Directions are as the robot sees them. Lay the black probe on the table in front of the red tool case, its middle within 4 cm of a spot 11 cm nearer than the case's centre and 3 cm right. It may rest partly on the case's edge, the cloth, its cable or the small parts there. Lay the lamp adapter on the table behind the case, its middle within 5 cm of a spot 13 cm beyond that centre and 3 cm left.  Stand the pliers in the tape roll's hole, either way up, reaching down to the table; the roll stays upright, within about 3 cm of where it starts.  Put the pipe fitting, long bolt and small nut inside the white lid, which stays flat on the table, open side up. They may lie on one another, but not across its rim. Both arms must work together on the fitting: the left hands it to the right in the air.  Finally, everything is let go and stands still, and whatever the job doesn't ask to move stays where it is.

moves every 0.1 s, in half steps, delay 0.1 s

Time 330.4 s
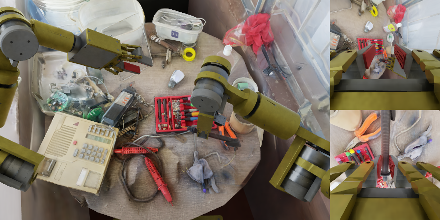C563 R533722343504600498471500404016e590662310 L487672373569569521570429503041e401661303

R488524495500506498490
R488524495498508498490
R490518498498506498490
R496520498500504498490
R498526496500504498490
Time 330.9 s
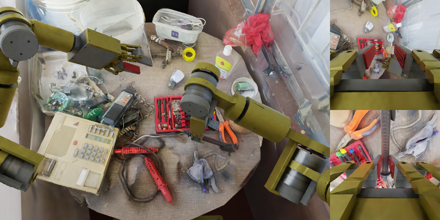C563 R530728343506600497466500406016e586663308 L487672373569569521570429503041e401661303

R500528494498506498490
R500526496498506498490
R500516498
R500514498
R500516500
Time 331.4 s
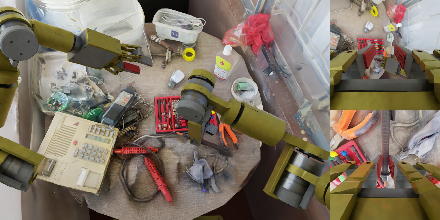C563 R530734342507600496463499407016e586665307 L487672373569569521570429503041e401661303

R502518500
R502516500
R500510500500502500514
R500502500500502500512
R500500500500500500510
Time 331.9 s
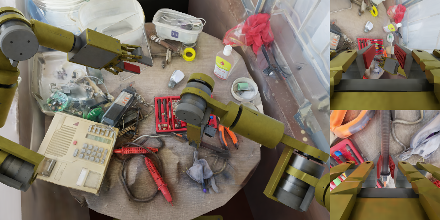C563 R530738342507600496462499408020e586666306 L487672373569569521570429503041e401661303

hold
hold
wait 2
R506478500
R510456500502502500500
R520454503506514504530
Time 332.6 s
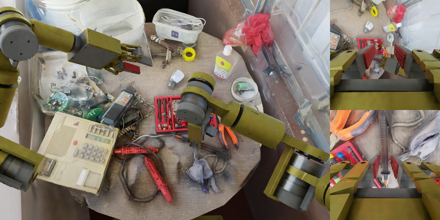C563 R531735341508600496462500408026e587666306 L487672373569569521570429503041e401661303

R530460503508524508530
R532472503508522506535
R524482503506516504519
R512492501502508502511
hold
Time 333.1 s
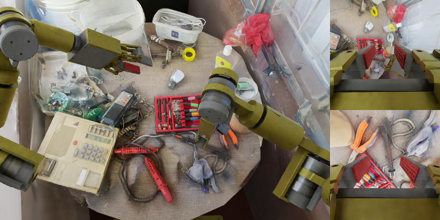C563 R537726342503600502447503415067e593669306 L487672373569569521570429503041e401661303

hold
hold
R504504502502506502500e506510494
R512512507508520506500e519530481
R524522507516536511500e532552461
R538526506519550513500e543568444
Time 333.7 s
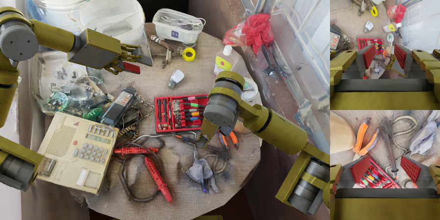C563 R539728343500600506437505422068e596674302 L487672373569569521570429503041e401661303

R548522504521558517500e547572430
R558516501519560519500e549568424
R562508495517556519500e549558424
R556502492513546517500e541544436
R538502494508528510500e526526457
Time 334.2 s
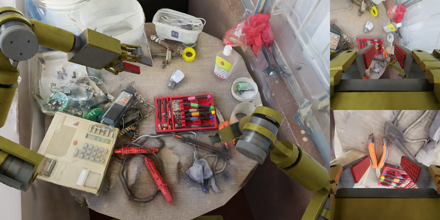C563 R553731345492596527406502467068e608690286 L487672373569569521570429503041e401661303

R514502497502510504500e509510484
hold
hold
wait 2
R502512500508498500500
R502524500514496503500
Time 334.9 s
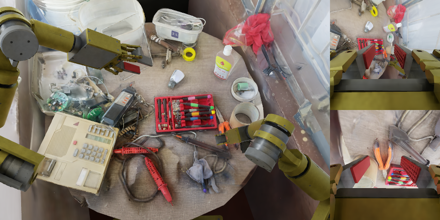C563 R556731345491595531403499475068e611693280 L487672373569569521570429503041e401661303

R504518496508498502500
R506518496510498502496e512520452
R504524498514496505500e519526435
R504524492510496502500
R504520496
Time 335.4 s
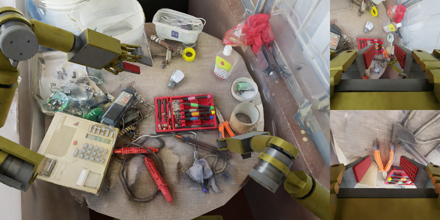C563 R557736345487590541404499472065e617698269 L487672373569569521570429503041e401661303

R502516500502498500500
R500514502e491510472
R500518502e483510471
R498512502
R500504502
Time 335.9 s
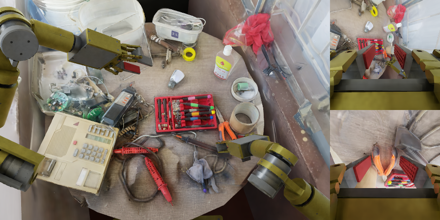C563 R557740345486589543404500471064e617700263 L487672373569569521570429503041e401661303

R500500502500500500476
R500500500500500500476e492504492
R500500500500500500484e492504492
R498500500500500500487
R500500500500500500487
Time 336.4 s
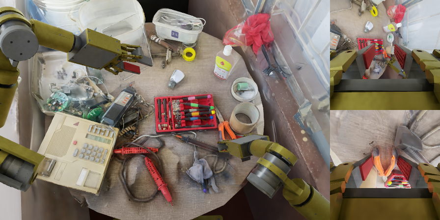C563 R557741345486589543404499471054e615700263 L487672373569569521570429503041e401661303

R500500500500500500487
R500476502496500500490
R498452506490500498490
R494426508482504495490
R492406508476506495490
R487394511476506495490
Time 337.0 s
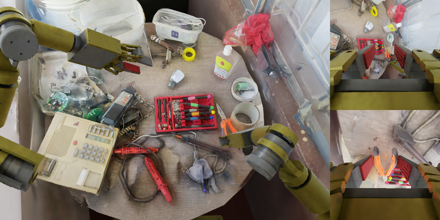C563 R557730345490594533404500473054e607695275 L487672373569569521570429503041e401661303

R490394508474508495490
R486396507474508495490
R490400506476508495490e458402592
R490420504482506497490e487418573
R498446504486504495490
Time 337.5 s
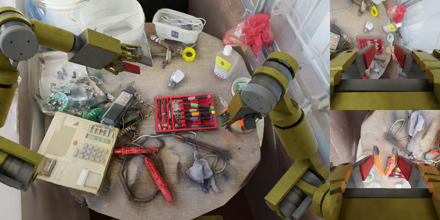C563 R555704345497600509402499479054e588675299 L487672373569569521570429503041e401661303

R498472502494502498490
R496492502
hold
hold
hold
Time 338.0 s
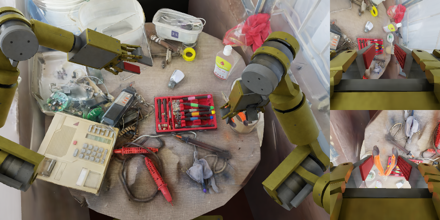C563 R555699346499600505402500481054e587668304 L487672373569569521570429503041e401661303

R498500500498502502490e498500500
R498500500498510504490e500500500
R496500502498518508490e504504498
R494502504495524514490e508506496
R494502506495532518490e510508494
R494502508493540520490e510510494
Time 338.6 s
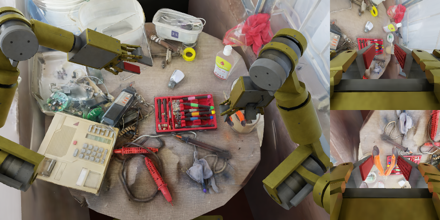C563 R554699347492600504400492496054e588669304 L487672373569569521570429503041e401661303

R494498508491544522490e512510495
R493496512491548524490e514512493
R495494516489554528490e514514491
R497492516485558529490e514514491
R499488518483560529490e514512491
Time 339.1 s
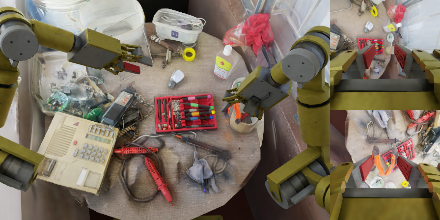C563 R552698350470595504414472543054e591672302 L487672373569569521570429503041e401661303

R503484522481560529490e514512491
R505480524481562531490e515514489
R509478526479562531490e515514489
R515478527479558533490e515514489
R519476527479556531490e515514489
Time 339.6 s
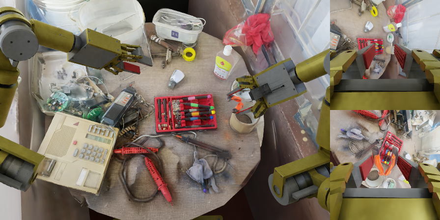C563 R553693356448585511463467587054e595675299 L487672373569569521570429503041e401661303

R521474527477556531490e513512489
R523474527477550529490e510510490
R525476525479546527490e510510490
R525478523481542527490e509510488
R525480519483536525490e508510490
